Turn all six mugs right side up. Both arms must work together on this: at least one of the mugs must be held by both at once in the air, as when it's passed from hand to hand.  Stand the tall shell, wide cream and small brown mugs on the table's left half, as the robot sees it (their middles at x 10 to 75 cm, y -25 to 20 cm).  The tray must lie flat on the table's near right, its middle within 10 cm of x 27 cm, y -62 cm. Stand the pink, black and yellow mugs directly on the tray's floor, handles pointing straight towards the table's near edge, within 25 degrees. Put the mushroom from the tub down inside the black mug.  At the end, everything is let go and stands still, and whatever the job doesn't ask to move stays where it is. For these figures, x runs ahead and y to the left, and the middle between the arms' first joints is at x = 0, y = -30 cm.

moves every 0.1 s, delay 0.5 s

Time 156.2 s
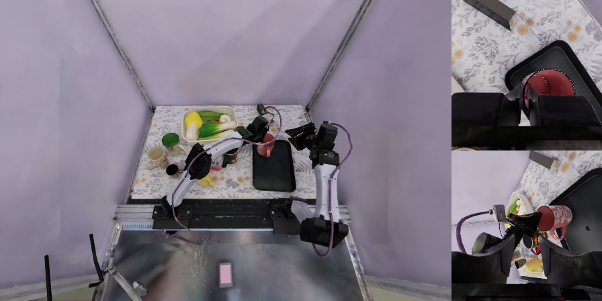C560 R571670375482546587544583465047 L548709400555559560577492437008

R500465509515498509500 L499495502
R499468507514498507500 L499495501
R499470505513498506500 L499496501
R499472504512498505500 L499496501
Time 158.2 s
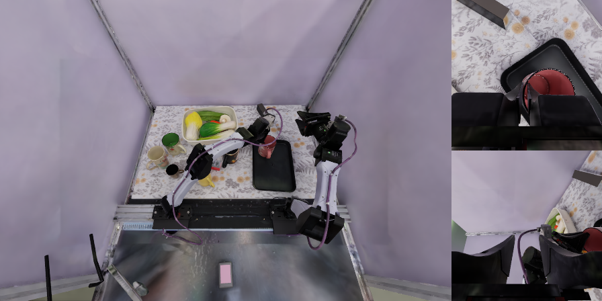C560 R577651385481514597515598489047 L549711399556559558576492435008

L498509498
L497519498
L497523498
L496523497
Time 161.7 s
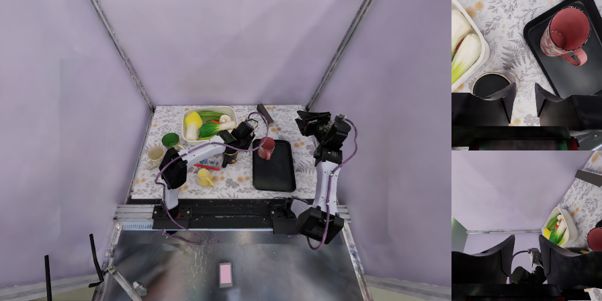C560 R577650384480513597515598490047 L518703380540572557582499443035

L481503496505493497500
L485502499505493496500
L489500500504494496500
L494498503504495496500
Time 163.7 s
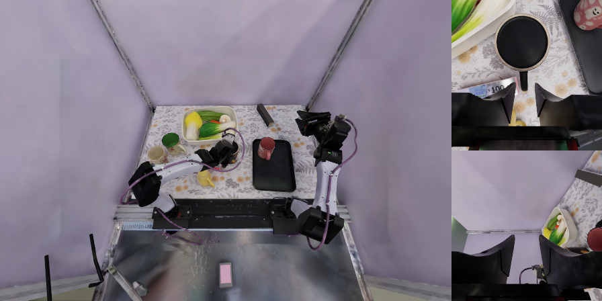C560 R577650384480513597515598490047 L493712368531569566590501456035

hold
hold
hold
L499516500
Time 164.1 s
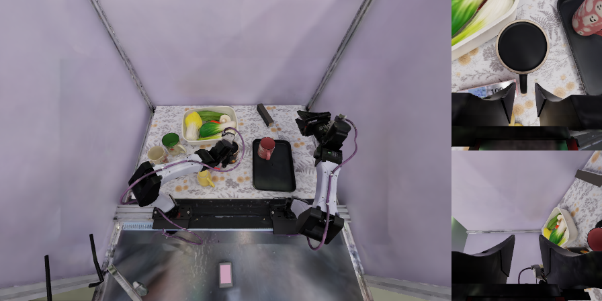C560 R577650384480513597515598490047 L493711369532567568591500458035

L499531501500501501500
L499539501
L501540503
L505536506
L505532506
L504523506
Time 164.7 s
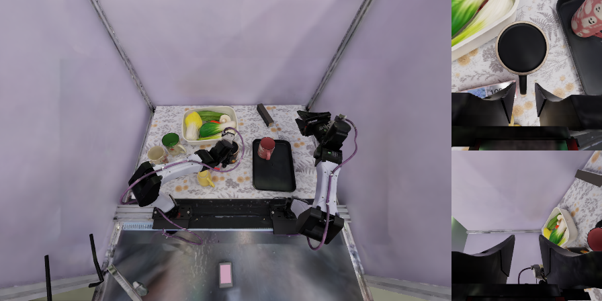C560 R577650384480513597515598490047 L494711369532566568591499458035

L504519507
L504518507
L503520507
L500522505
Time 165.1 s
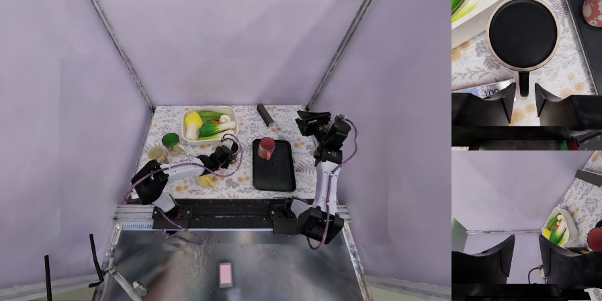C560 R577650384480513597515598490047 L492723368532567567591500458035

L499518504
L500515505
L501515507
L501517508499501503500
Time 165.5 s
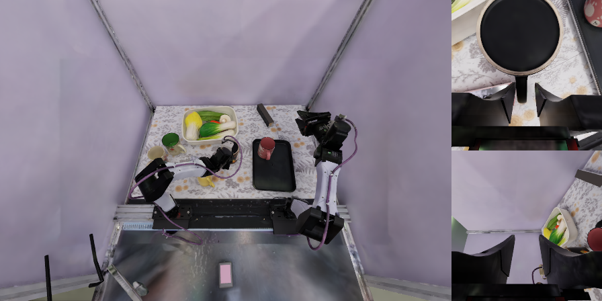C560 R577650384480513597515598490047 L494727369533565568591498458035

L501516507499501503500
L501512505499501503500
L501508504
L501507504
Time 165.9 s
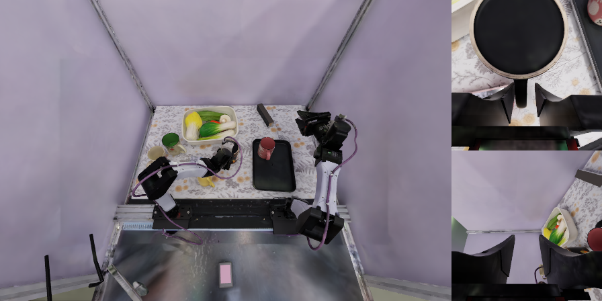C560 R577650384480513597515598490047 L494730370533565569591498458035

L500507504499502503500
L500507503499502503500
L500506503
L502502502
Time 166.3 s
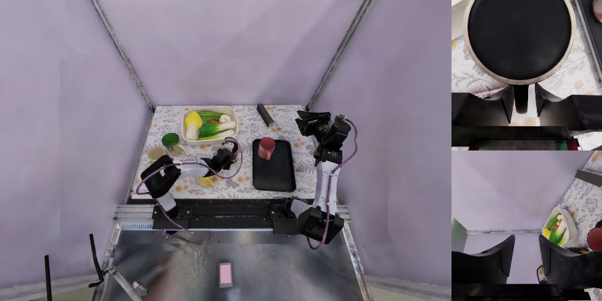C560 R577650384480513597515598490047 L494732371532565569591499459035

L503499502
L502499502
L502498501
hold
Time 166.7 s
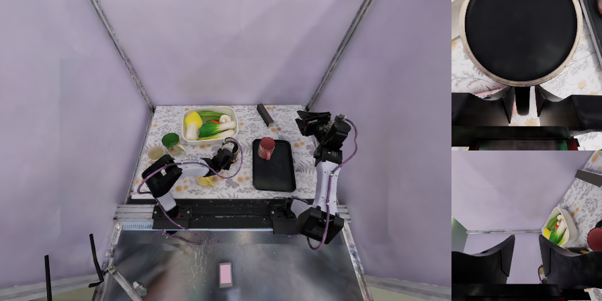C560 R577650384480513597515598490047 L494734371531566568591500458035

hold
hold
hold
hold
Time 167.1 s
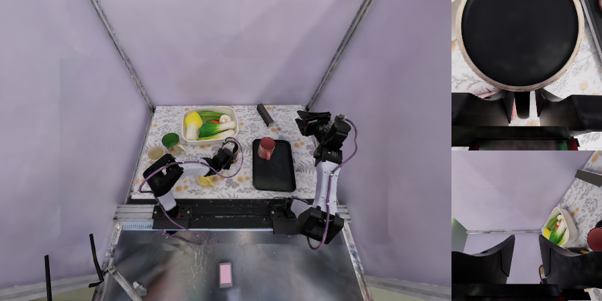C560 R577650384480513597515598490047 L494734372531566568590501457035

hold
L499498499
L499495500
L500495500500499499464
L500495501501499499464
L500495501501499499476
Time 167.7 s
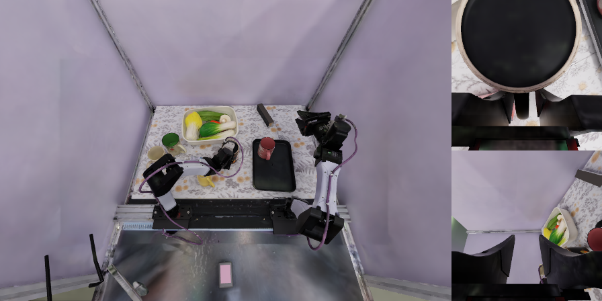C560 R577650384480513597515598490047 L494734372532566568590501457035

L500495501501500499486
L500495501501500499486
L500495501501500499486
L500495501
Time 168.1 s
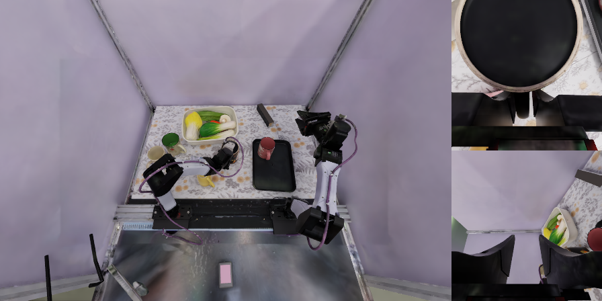C560 R577650384480513597515598490047 L494734372531567567590501457020

L500495501
L500496501
L500496501
L504481504503499498490
L509467506505499496490
L512459509506498495490
L518447512508498492490
L523435515510498489490
L527425517511498486490
L526432517512498485490
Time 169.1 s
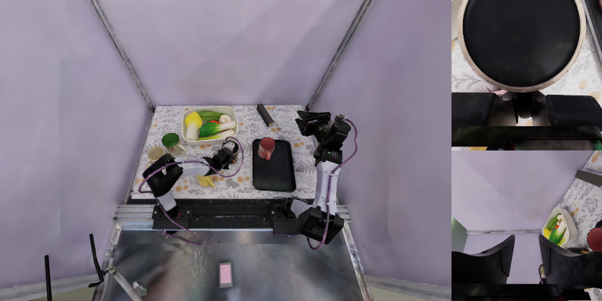C560 R577650384480513597515598490047 L494734372531568567590501457015

L525440516512498485490
L523441511509499479490
L522436507506500473490
L522439508506500473490
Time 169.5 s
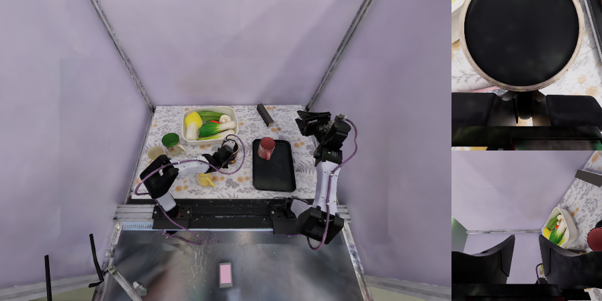C560 R577650384480513597515598490047 L493728371528571564590504457015

L523434510507500468490
L522435512506500465490
L521437510505501462490
L521437508505502460490
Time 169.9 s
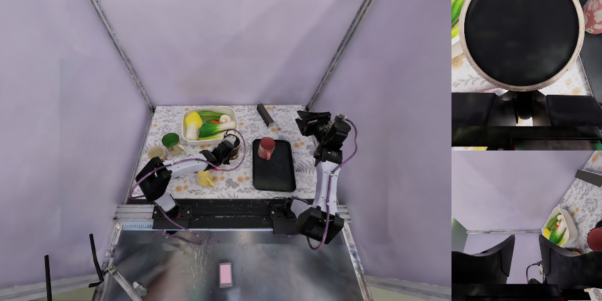C560 R577650384480513597515598490047 L495719371532569565590499457015

L521436505505503458490
L523434505506504458490
L523431505507505457490
L523427505508505456490
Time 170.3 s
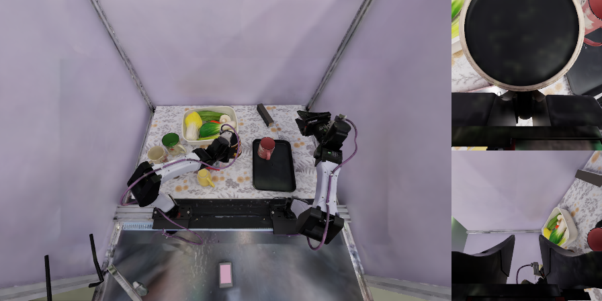C560 R577650384480513597515598490047 L496710370544565562588482457015

L522426503508505456490
L521426501508505456490
R485499496500494500500 L520427501509505459490
R470498491500489500500 L518429501509505461490
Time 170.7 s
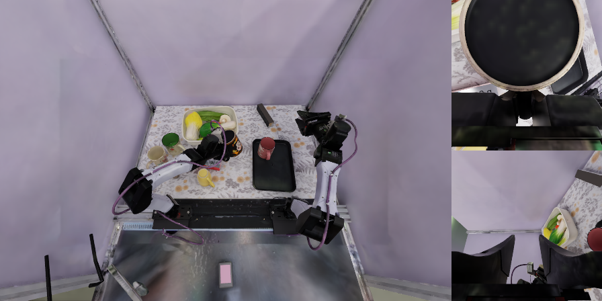C560 R577650384480513597515598490047 L495704368558557559582458461015

R461498489500485500500 L516430501511505464490
R451497485500481500500 L514431501511505465490
R448497483499480500500 L513431500512505465490
R450498483499480500500 L512430499512505466490
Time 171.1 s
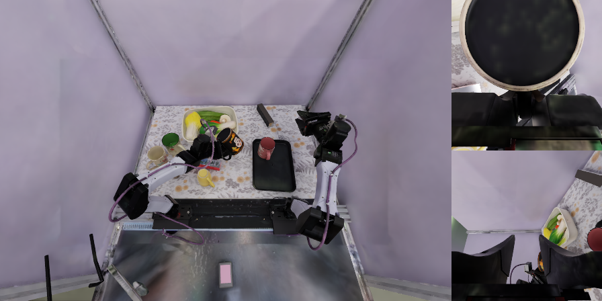C560 R577650384480513597515598490047 L496699367569545557570438465015

R449498483499480500500 L510430498513504466490
R450497482499480500500 L509429497513504466490
R451497483499480500500 L507430496514504467490
R451497482499480500500 L506429496513504466490
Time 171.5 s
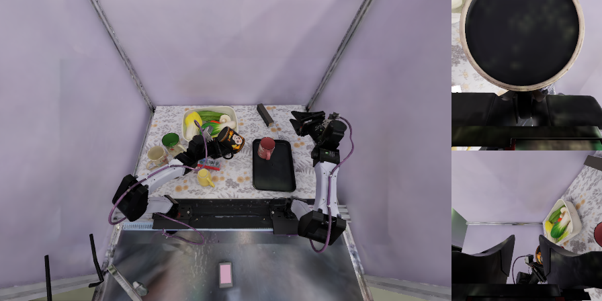C560 R568649383470512595516598493047 L498694366577533555554420472015

R452498484499480500500 L505429495514503466490
R453501485498481500500 L504431495513503467490
R455500486498481500500 L503434494513503468490
R459499486499483500500 L503438494513503470490
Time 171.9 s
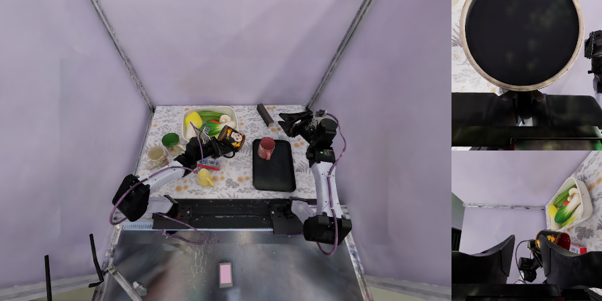C560 R554648379453512587517598496047 L500690366581521554539411477015

R463498487499484500500 L502442494513503472490
R468498488500486500500 L501447493513503474490
R476498491500489500500 L501450492514503477490
R480498492501491500500 L500451492514502478490
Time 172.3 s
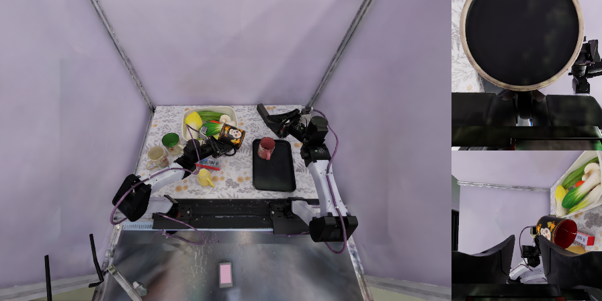C560 R540647375437511577517599499047 L501684366583508555521404481015

R482497492501492500500 L500452492513502479490
R483496492501492500500 L499453492513501480490
R484496493501492500500 L498455492513501481490
R485496493501493500500 L498457491513501481490
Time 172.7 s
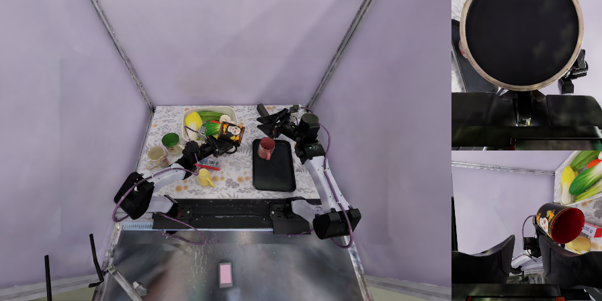C560 R530647373427512568517599500047 L501679366583497555507401484015

R485498493501493500500 L498458491513501481490
R485498492501493500500 L498459491513500482490
R488498494502494500500 L498460491514500483490
R491497495502495501500 L497460491514500485490
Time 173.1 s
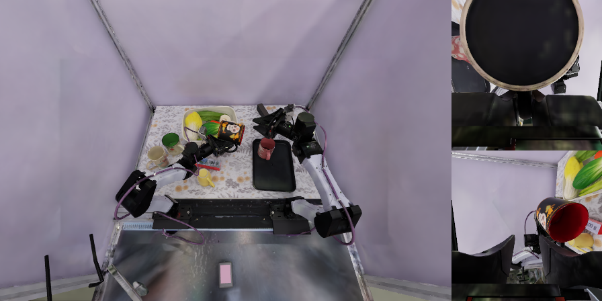C560 R526647372424513564517599501047 L502676366583492555499401487015

R493497495502496501500 L497460492515500486490
R494498495501496500500 L497462492515500487490
R494499495501496500500 L497462492515500487490
R494500495500496500500 L497463492515500487490
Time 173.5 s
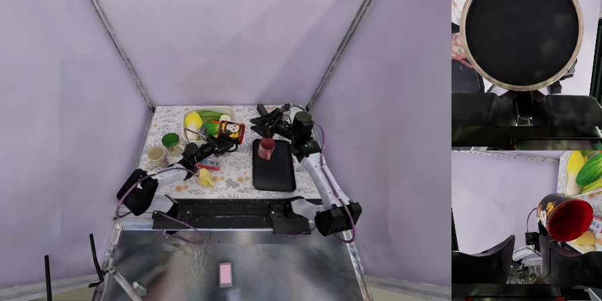C560 R523647371422513561517599501047 L502676366582489555494401489015

R495500496500497500500 L496464492514500488490
R497499497 L495467492514500489490
R498499499 L495470493512500491490
L495474494511500492490
